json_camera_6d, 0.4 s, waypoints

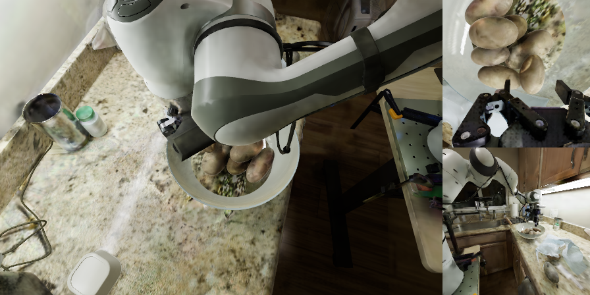R -42 -41 556, 11 30 95, -87 49 -6, 76. Camera 585, -1 -46 -89
{"arm": {"position": [-0.042, -0.041, 0.556], "rotation": [0.480, 0.819, -0.315, -0.871, 0.488, -0.059], "gripper": 0.076}}

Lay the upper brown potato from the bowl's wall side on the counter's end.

{"arm": {"position": [-0.040, -0.020, 0.601], "rotation": [0.454, 0.829, -0.327, -0.887, 0.457, -0.074], "gripper": 0.076}}
